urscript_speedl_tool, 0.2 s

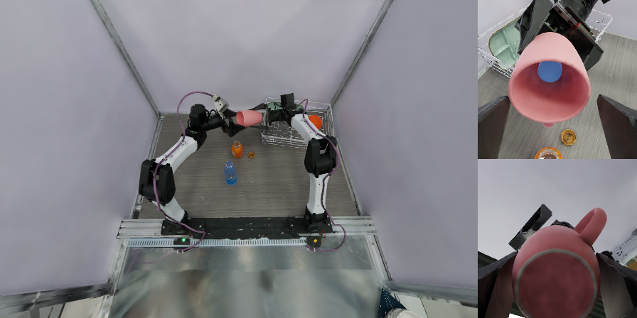R 48 686 626, -97 24 8, 9 64 -76, 72. L -16 656 588, 91 4 40, 41 -4 -91, 86. Camera 958, -2 87 50, 100 2 0

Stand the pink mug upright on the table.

speedl(in_tool([0.000, 0.000, 0.000, 0.00, 0.00, 0.00]), a=5) # right
rq_move(165) # right
speedl(in_tool([-0.025, 0.002, 0.043, 0.01, -0.01, 0.02]), a=5) # left
rq_move(0) # left
